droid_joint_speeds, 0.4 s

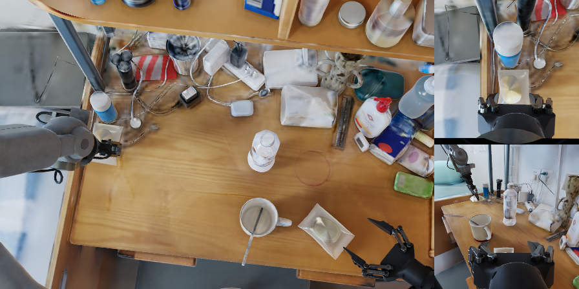R joints 67 -58 -115 110 22 3 -66, 267 -275 146, 50 72 -47, 82 -57 0, 85. L joints -41 -39 126 -97 -128 12 -22, 423 340 22, 25 -1 -97, -4 -100 0, 73. Camera 116 14 1330, 26 3 -97, 13 -99 0

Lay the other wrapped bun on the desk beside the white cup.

[0.00, 0.00, 0.00, 0.00, 0.00, 0.00, 0.00, 0.05, -0.01, 0.00, 0.00, -0.01, -0.01, 0.00, -0.02, 0.24]
